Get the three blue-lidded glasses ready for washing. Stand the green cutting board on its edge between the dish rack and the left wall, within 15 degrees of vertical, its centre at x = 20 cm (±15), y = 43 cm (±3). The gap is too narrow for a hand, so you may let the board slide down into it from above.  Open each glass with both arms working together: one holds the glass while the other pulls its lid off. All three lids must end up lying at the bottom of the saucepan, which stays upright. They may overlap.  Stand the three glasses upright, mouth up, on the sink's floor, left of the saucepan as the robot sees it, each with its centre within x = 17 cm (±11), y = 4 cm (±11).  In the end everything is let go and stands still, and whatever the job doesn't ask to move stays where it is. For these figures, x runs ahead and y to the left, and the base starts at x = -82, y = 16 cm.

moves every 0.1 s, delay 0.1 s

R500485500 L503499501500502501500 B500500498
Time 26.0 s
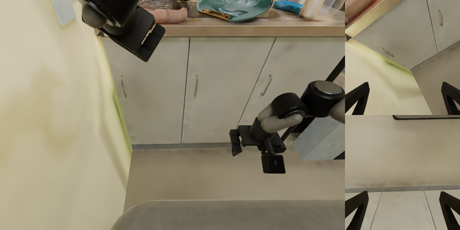C546 R559614323500600499400500501089e620547266 L478537347503564577585539464090e453476236

R499470500 L505498502500503501500
R500461502 L506497503500503502500
R501474502e500468502 L504497502e485505508
R502476501e499467501 L506496502500503501500e482506509
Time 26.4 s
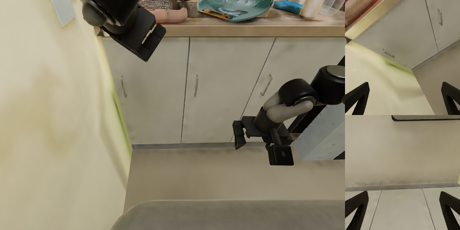C546 R559603324500600499400500500089e621539267 L480534348503563577581543461090e452476237

R501468501 L502500502499502500500
R501460504 L503504500498503502500
R500475502 L505500501499503501500
R501476501 L506499501500503501500
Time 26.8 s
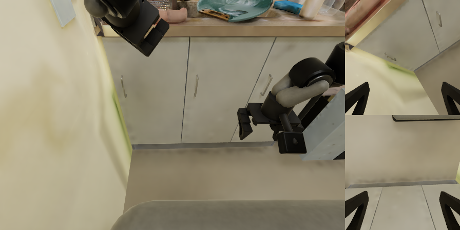C546 R558591324500600500400500501089e620527266 L481534349504564577580544459090e450477239

R501470499e496475496 L507498501500504502500e496501504
R502462501e494471495 L509497502500504502500e497501505
R502473503 L506499501
R501474502 L503501501499502501500
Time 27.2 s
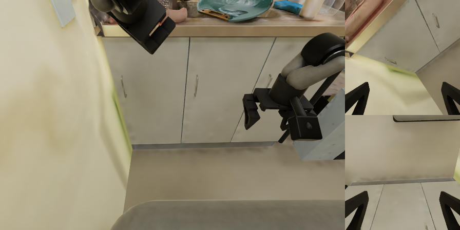C546 R558579324500600501400500501089e619520265 L483533350505563577576547456090e450476240

R501470500 L506499502499504502500
R501463501 L507497502499504502500
R501476502e494484496 L505498502
R501476501e494483496 L505498502500503501500
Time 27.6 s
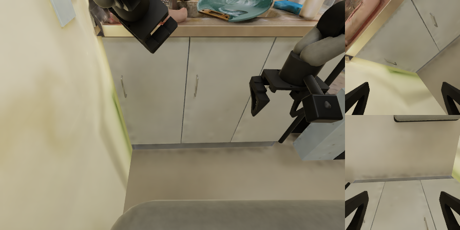C546 R559568324500600499400500502089e617515263 L485532350507564577573549452090e450476240

R499467501 L506497503500504501500
R498459503 L507496503500504501500
R499475501 L505497502
R500476501 L505498502500502501500
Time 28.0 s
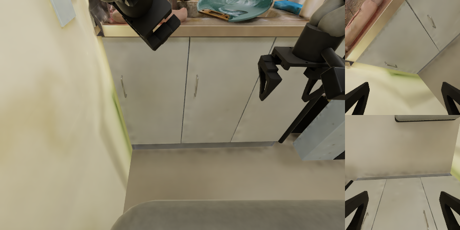C546 R559556324500600500400500502089e614508261 L487531351509564576570551449090e451476241

R500469500e481469491 L507496502500503502500
R499458502503499499500 L508496503500504503500
R496464504505498499500 L505497502500503501500
R496466503504498498500 L505497502500503501500
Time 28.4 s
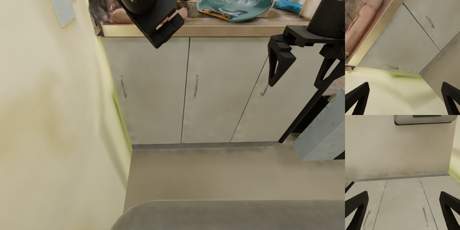C546 R560544324499600500400499503089e607498258 L489530352510564576565553446090e452475241

R497468500 L506496502500503501500
R499459502503499498500 L507495503501504502500
R494463503505497499500 L505497502500503501500
R495468501503497498500e461472493 L506496503500503501500
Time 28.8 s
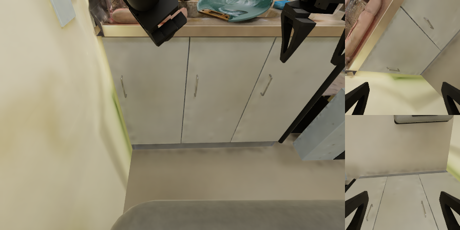C546 R559531324498600501400498502089e595487255 L491529352511564576562555444090e453475242

R499472500 L509494503501504502500
R497469502503499497500 L508496502501504502500
R488458503505497498500 L508482503500505502500
R493461500504499498500 L510465504500506503500
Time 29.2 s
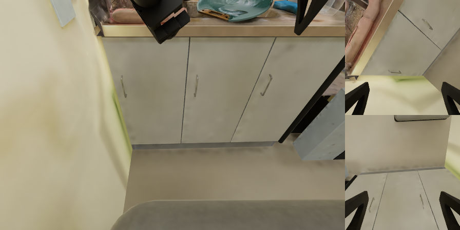C546 R558520324497600501400497501089e580475252 L493526354514565575555558440090e454472242

R501472501499499497500 L508469504501503502500
R499467500501499499500 L503467501e496471504
R501476500498499499500 L502475500e494472505
R501469500 L502469499
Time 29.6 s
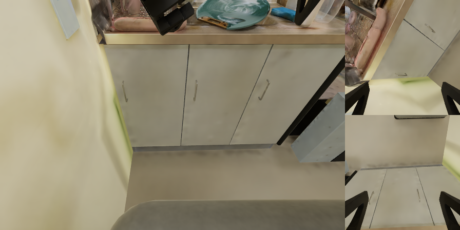C545 R559518321498600502400498502089e576473249 L496522352513563576553561440090e455471241

R500462500502501499500 L500462499
R501470500498499498500 L500470500
R501468500501500499500 L500464501
R502477500497499499500 L500474500
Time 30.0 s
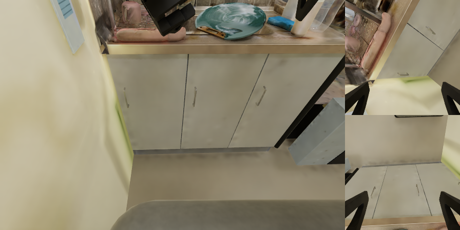C545 R562517322498600503400498502089e578473250 L499522353514565575552560439090e457471243

R500470500500500499500 L501469500
R501477500497499499500 L500475501
R501471499500499499500 L500469500
R501478499498499498500 L501476500
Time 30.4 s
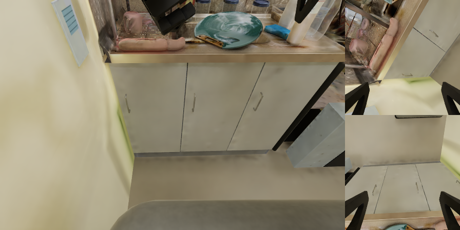C546 R558520320498600502400498502089e574475248 L495524351514564576553560440090e453473240

R501470499 L500470499
R500463499502501499500 L500459500
R501470500498499499500 L500470500
R500467500500500499500 L500464501
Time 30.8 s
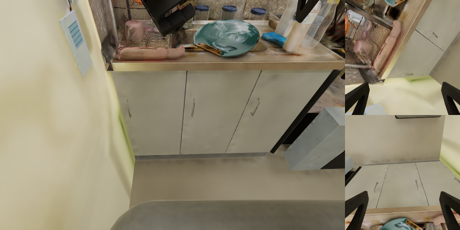C546 R563517320498600504400498503089e579474248 L500523351514565575552559439090e458472240

R502477500496499499500 L500474500
R501470500499500499500 L500468500
R502476500497499499500 L501475500
R501470499500499499500 L500469500
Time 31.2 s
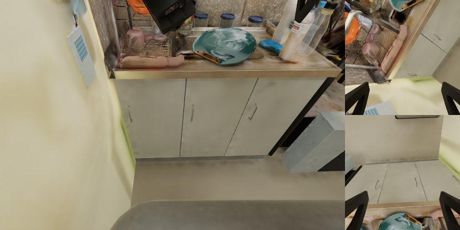C546 R558518320498600502400498503089e575474248 L496523351514564576553560440090e454472240

R502477499498499499500 L500477500
R501470499498499499500 L500470499
R501478499 L500478499
R501488500 L500488500
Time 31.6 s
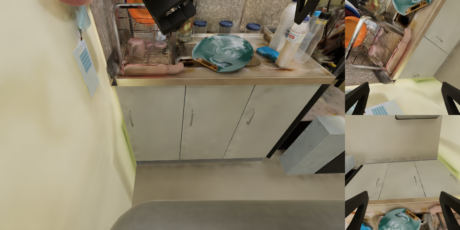C545 R562519321498600502400498503089e578476249 L499523352514564576552560440090e457474242

R501496500e498497499 L499496500e497499500
R502502499e498503499 Le497505500
R501502499e498504498 L500502499e497506499
R501502499e498504498 Le498506498
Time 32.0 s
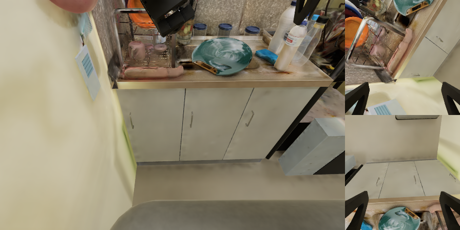C546 R555524321498600501400498503089e571479249 L492529352514564575552560439090e449478242

Re498504498 Le499505498
Re498504498 Le500505498
Re498504498 Le500505498
Re498504497 Le500505498
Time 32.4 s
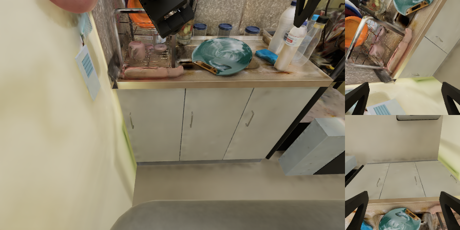C546 R555525321499600501400499503089e571479250 L492529352515564575552560439090e449478243

Re498504497 Le500505498
Re498504497 Le500505498
Re498504497 Le500505498
Re498504497 Le500505498
B504497501
B508494502
B512491503
B515489503
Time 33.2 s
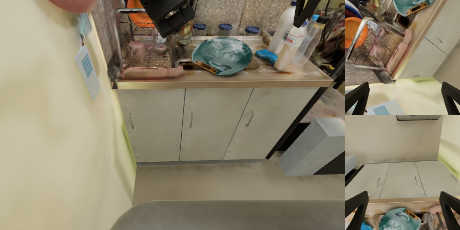C547 R560524321499600501400499501089e578479250 L497529351514564576554559440090e455477241

B516489502
B516489503
B516489503
B515488503
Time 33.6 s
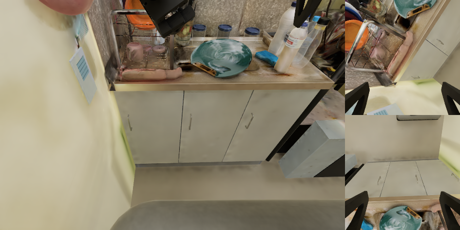C545 R561522323499600501400499501089e578477252 L498527354514564576554559440090e456475243

B515488503
B515488503
B516489503
B516489503
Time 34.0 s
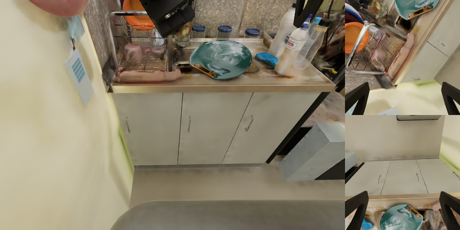C546 R561523323499600501400499501089e578478252 L497528354514564576553559440090e455476244

B516489503
B516488503
B516488503
B516488503
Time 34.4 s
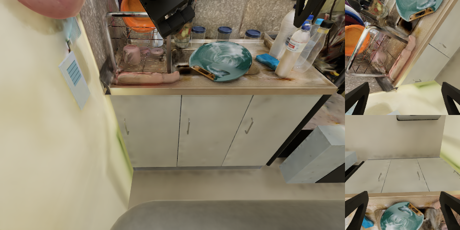C546 R560523323499600501400499502089e577478252 L497528354514564576553559440090e454476243

B515489503
B515489503
B515489503
B516488503
